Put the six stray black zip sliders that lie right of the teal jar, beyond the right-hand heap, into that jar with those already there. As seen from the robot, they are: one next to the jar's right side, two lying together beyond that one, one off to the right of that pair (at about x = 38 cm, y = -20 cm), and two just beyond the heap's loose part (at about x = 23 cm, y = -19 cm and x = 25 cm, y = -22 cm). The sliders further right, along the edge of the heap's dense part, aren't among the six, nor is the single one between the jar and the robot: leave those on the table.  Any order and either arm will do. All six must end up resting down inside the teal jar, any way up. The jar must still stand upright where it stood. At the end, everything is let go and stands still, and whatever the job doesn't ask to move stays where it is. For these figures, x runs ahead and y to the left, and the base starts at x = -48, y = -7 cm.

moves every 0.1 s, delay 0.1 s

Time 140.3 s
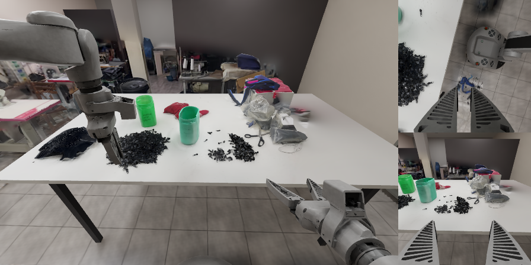C534 R571607337499535594600500501119e552565175 L432598352501600502522501403029e393492284 E500533

B521492497
B521492497
B521492497
B521492497
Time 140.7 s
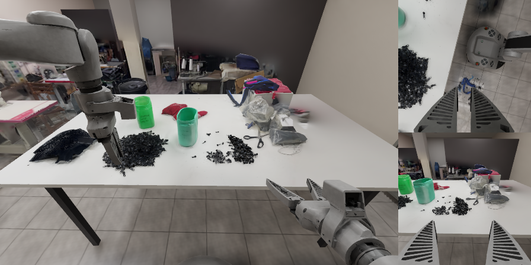C534 R570605342498535593600500503119e553563179 L430596355501600502524501403029e393489287 E500533

B521492497
B521492497
B521492497
B521492497
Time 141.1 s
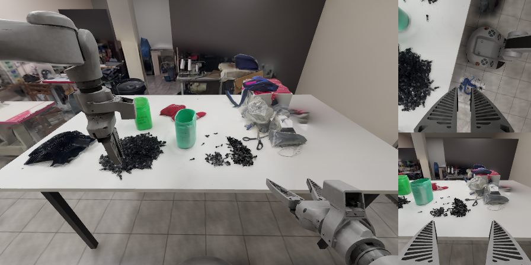C533 R570604338498535594600500502119e551562176 L430595353501600502523501403029e392489285 E500533

B521492497
B521492497
B521492497
B521492497
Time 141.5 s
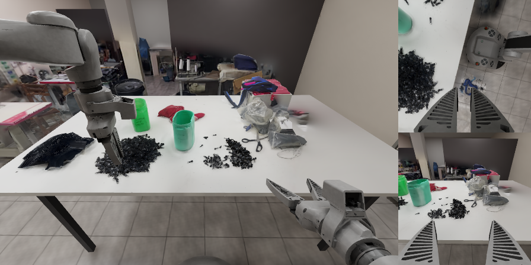C534 R572607340499535594600500501119e552565177 L433598355501600502522501402029e394492287 E500533

B521492497
B521492497
B520492497
B520492497
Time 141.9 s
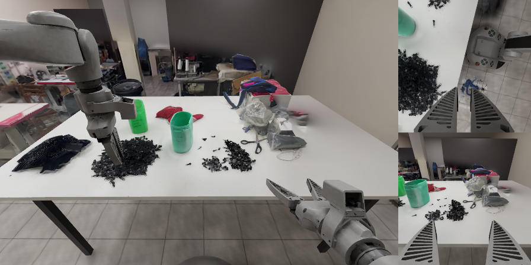C533 R569606335499535594600500501119e549564173 L429597350501600502522501403029e390491283 E500533

B520492497
B521492497
B521492497
B521492497
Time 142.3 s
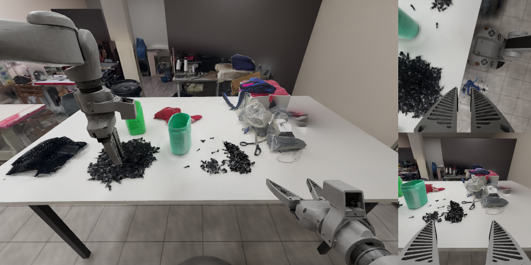C533 R568606336500535594600500500119e547564174 L429597353501600502521501402029e390491286 E500533

B521492497
B521492497
B521492497
B521492497
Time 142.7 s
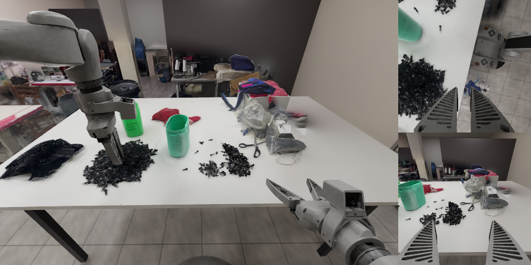C533 R571606338499535594600500501119e550564176 L431597354501600502522501402029e392491286 E500533

B521492497
B521492497
B521492497
B521492497
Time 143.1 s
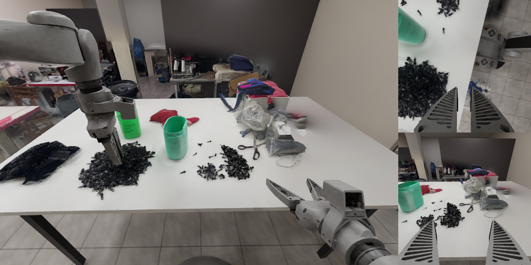C533 R577606337500535594600500500119e556564175 L437597353501600502522501402029e398491285 E500533

B521492497
B521492497
B521492497
B521492497
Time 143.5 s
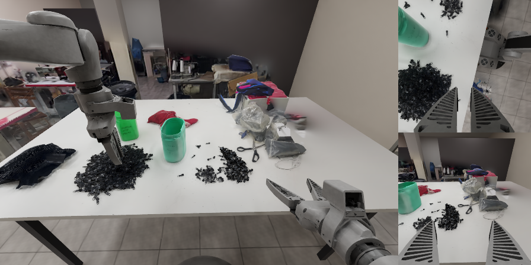C534 R570605337499535594600500501119e550563174 L430596352501600502522501403029e392490284 E500533

B521492497
B521493497
B521493498
B521493497
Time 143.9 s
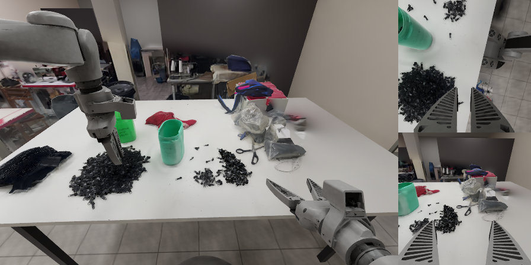C533 R571605338499535594600500501119e552563176 L432596353501600502522501403029e393490286 E500533

B521492497
B521492497
B521492497
B521492497
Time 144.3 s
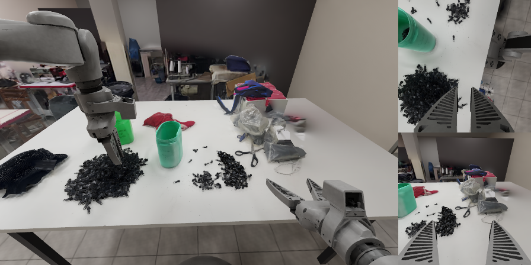C534 R571607338499535594600500501119e552565176 L432598353501600502523501403029e393492285 E500533

B521492497
B521492497
B521492497
B521492497
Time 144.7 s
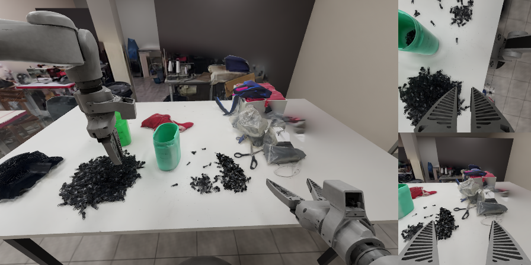C534 R568606337499535594600500501119e549564174 L429597352501600502522501403029e390491284 E500533

B521492497
B521492497
B521492497
B521492497
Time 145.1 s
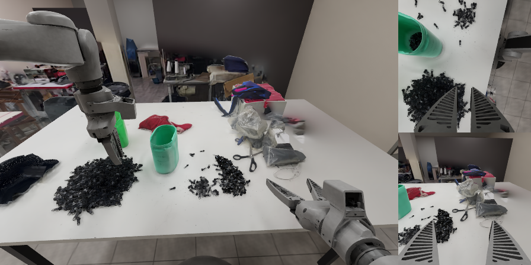C533 R570605339499535594600500501119e550562177 L431596355501600502522501402029e392489287 E500533

B521492497
B521492497
B521492497
B521492497
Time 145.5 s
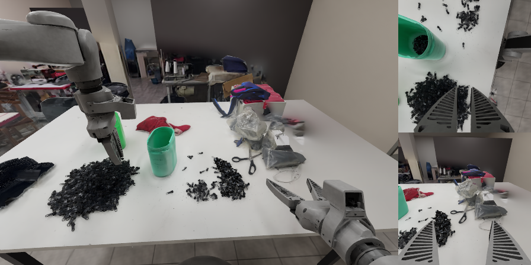C533 R567609340499535594600500501119e548567177 L428600354501600502523501403029e389493287 E500533

B520492497
B520492497
B520492497
B521492497
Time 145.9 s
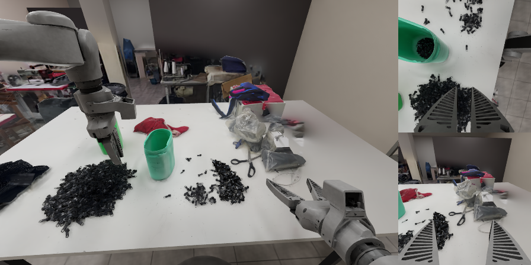C533 R569606337499535594600500501119e550564175 L429597352501600502523501403029e391490284 E500533

B521492497
B521492497
B521492497
B521492497
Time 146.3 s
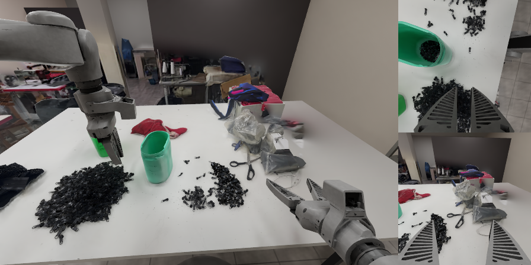C533 R570606338500535594600500500119e550563175 L431596354501600502522501402029e392490286 E500533

B521492497
B521492497
B521493497
B521493497
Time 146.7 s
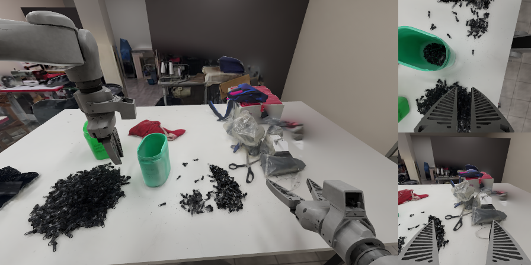C533 R569606337500535594600500500119e547564175 L430597354501600502521501402029e390491287 E500533

B521493497
B521492497
B521492497
B521492497
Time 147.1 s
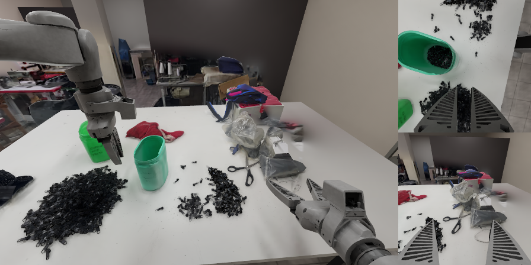C534 R572602335499535594600500500119e552559173 L433592351501600502522501402029e393486283 E500533

B521492497
B521492497
B521492497
B521492497
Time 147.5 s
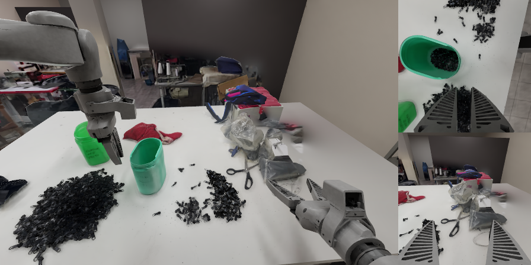C533 R570606340498535593600500502119e553563177 L431596353501600502524501403029e393490285 E500533

B521492497
B521492497
B521492497
B521492497
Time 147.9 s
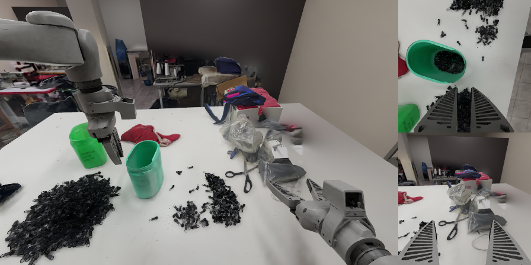C534 R571606337500535594600500500119e551564174 L432597352501600502522501402029e392491285 E500533

B521492497
B521492497
B521492497
B521492497
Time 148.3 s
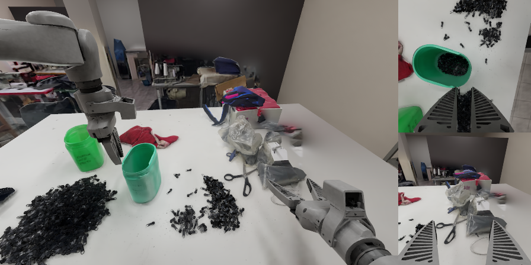C534 R571608337499535594600500501119e552566174 L432599351501600502522501403029e393493284 E500533

B521492497
B521492497
B521493497
B521493497
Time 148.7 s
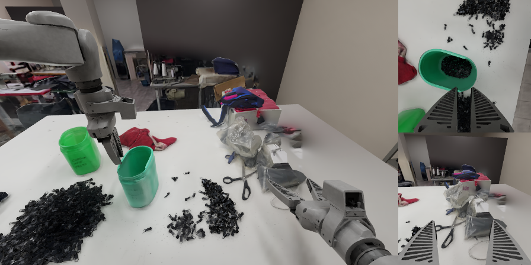C534 R568607338499535594600500501119e549565175 L429598353501600502522501403029e390492285 E500533

B521493497
B521492497
B521492497
B521492497
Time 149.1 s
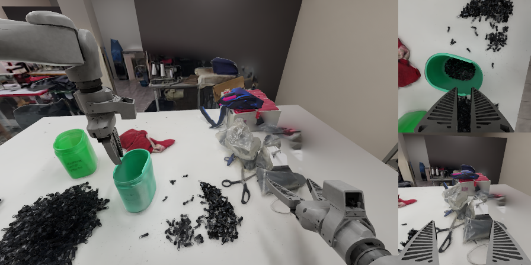C534 R571606338499535594600500501119e552564175 L432597352501600502522501403029e393491285 E500533

B517493498
B512495499
B507497499
hold
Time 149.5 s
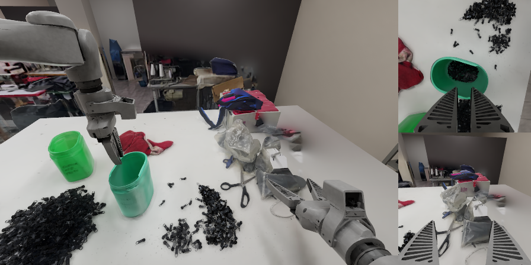C533 R567603335499535594600500501119e548561172 L428594350501600502522501403029e389487282 E500533

hold
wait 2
L506501499
L512503498500499500500
L528507495500495501500
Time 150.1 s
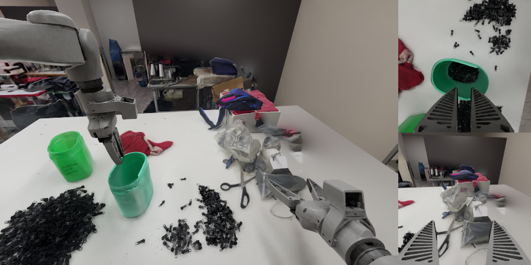C533 R567603335499535594600500501119e548561172 L430594350501600502522502403029e390487283 E500533

L540511492499493501500e520494525
L550522486498490501500e530492534
L555526488499487501500
L554537489499484502500e549488540
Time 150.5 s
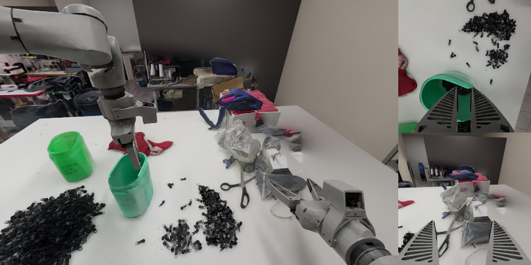C533 R567603335499535594600500501119e548561172 L446598347503600502532501405029e397485291 E500533

L558547489500481503500e557494544
L560560488500479503500e562501547
L563571488500477503500e567509548
L559581490500478503500e566521548
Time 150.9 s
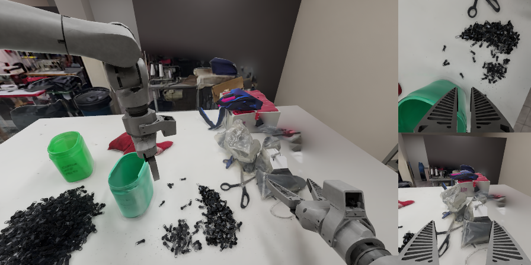C533 R567603335499535594600500501119e548561172 L461610344503600501544499410029e410484302 E500533

L551587493501480504500e561535546
L535581495501487504500e546543537
L521564493499497502500
L510540494
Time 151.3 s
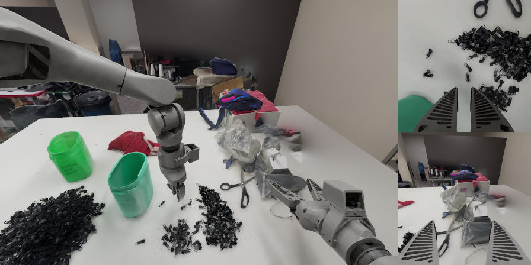C533 R567603335499535594600500501119e548561172 L477638342500600502561502420029e427494315 E500533

L504526497
L501513500
L500505501
L500502501
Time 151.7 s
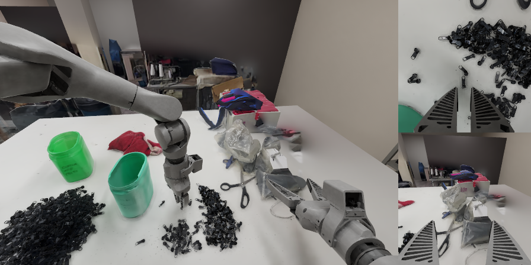C533 R567603335499535594600500501119e548561172 L479646341500600501560501420029e430501318 E500533

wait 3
L499501502
L499500502
hold
hold
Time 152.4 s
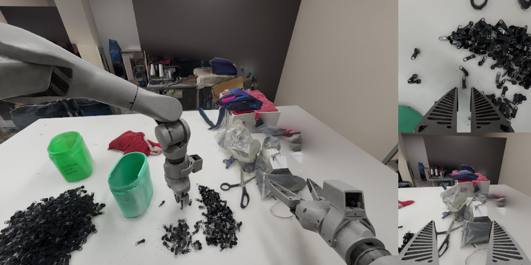C533 R567603335499535594600500501119e548561172 L479647341500600501560501420029e430501319 E500533

hold
L500505501
L500510501
L501514500
L502515499500499499500
L502511499
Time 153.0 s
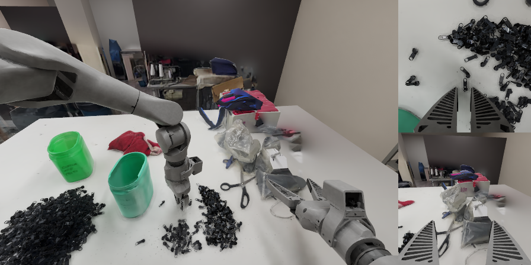C533 R567603335499535594600500501119e548561172 L479651342500600501560501420029e431503319 E500533

L500507499
L500503500500500500479
L500502499500500500479
L501500500500500500491
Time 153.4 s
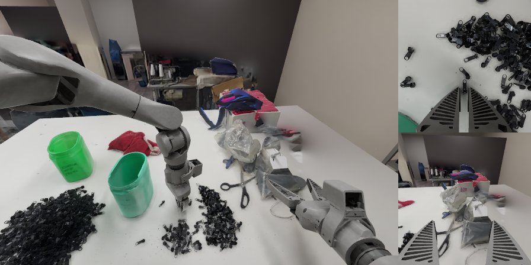C533 R567603335499535594600500501119e548561172 L479653341500600501561501421014e431505320 E500533

L501500500
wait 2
L500494499
L500488499
L500478499
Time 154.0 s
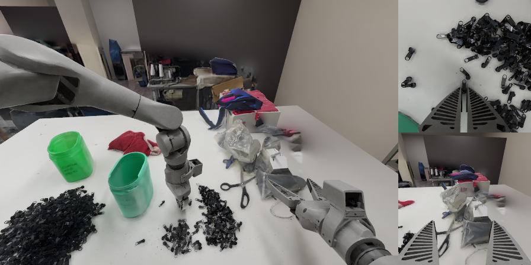C533 R567603335499535594600500501119e548561172 L479652342500600502561501421011e431504319 E500533

L500470499
L500473500
L500479500e493490495
L500488499e494497497
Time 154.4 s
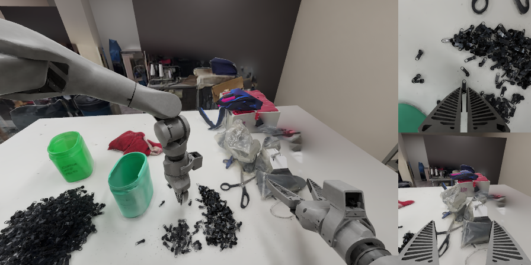C533 R567603335499535594600500501119e548561172 L479643342500600502561501421011e430499318 E500533

L499496497
L499499495
L500499496
L500499496
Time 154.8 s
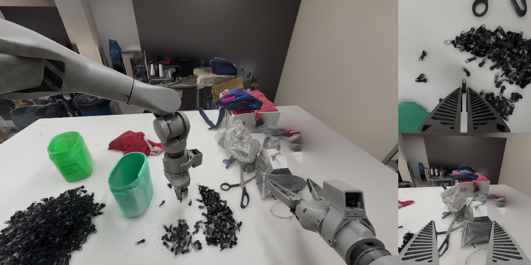C533 R567603335499535594600500501119e548561172 L479642342500600502561502421011e428498317 E500533

L500499498
L500499498
hold
hold
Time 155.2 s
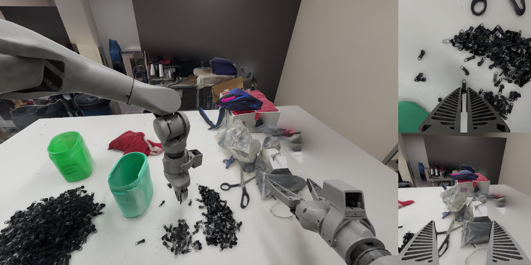C533 R567603335499535594600500501119e548561172 L479641341500600501561501421011e428498317 E500533

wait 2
L499492501500501500500
L498484501501502500500
L488468505502507500500
L478455509502511501500
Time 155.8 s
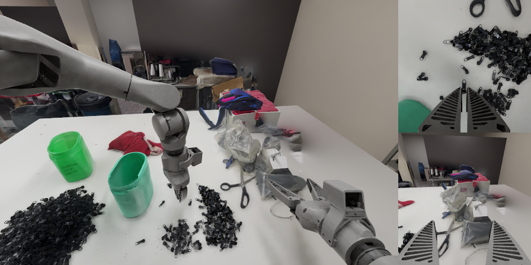C533 R567603335499535594600500501119e548561172 L478637341500600502558501419011e426495315 E500533

L464447517504516501500
L456445520505519501500
L450445518504521502500e462468461
L450444517504522502500e470459454
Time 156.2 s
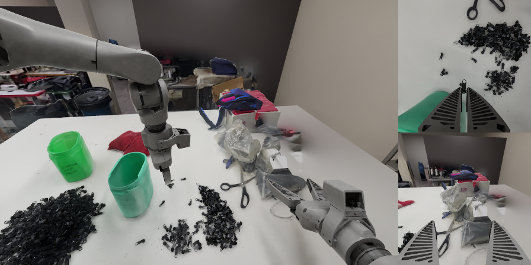C533 R567603335499535594600500501119e548561172 L465618347500600506537506407011e414486306 E500533

L450440522505524501500e470457446
L447435525506526500500e467464440
L446449524505523500500e467479448
L449463523505519501500e470493458
